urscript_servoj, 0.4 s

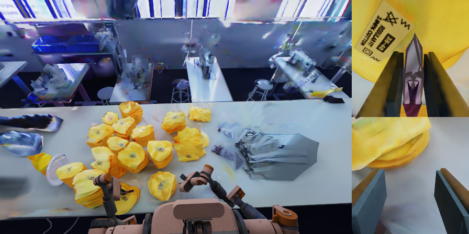R joints 134 -102 -130 -107 24 118 14, 327 9 231, 31 31 -90, 71 -71 0, 35. L joints -94 -92 70 -121 -20 127 -93, 320 448 76, 3 -34 -94, 98 19 -3, 13. Camera -68 76 1349, 67 -3 -74, -4 -100 0
servoj([2.3395, -1.7727, -2.2625, -1.8637, 0.4203, 2.0614, 0.2428]) # right
rq_move(142) # right
servoj([-1.6339, -1.6075, 1.2170, -2.1120, -0.3489, 2.2161, -1.6182]) # left
rq_move(212) # left

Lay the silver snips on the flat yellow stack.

servoj([-1.5778, -1.5964, 1.1660, -2.0959, -0.3722, 2.1503, -1.5815]) # left
rq_move(255) # left
